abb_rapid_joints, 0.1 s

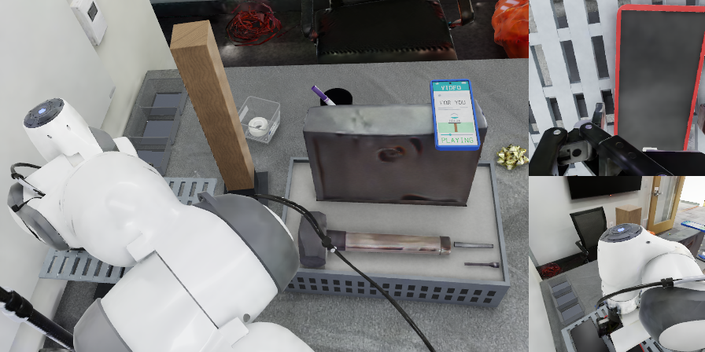R joints 51 27 -3 -99 1 125 55, 446 493 211, 0 0 -100, 17 99 0, 87. Camera -10 4 1066, 55 21 -81, 13 -98 -16
MoveAbsJ [50.8,27.3,-3.3,-98.7,0.8,125.5,55.4], vmax, fine, tool0;
g_MoveTo 86.8;

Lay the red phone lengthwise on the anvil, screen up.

MoveAbsJ [50.6,27.9,-3.2,-99.0,0.8,126.4,55.1], vmax, fine, tool0;
g_MoveTo 83.1;
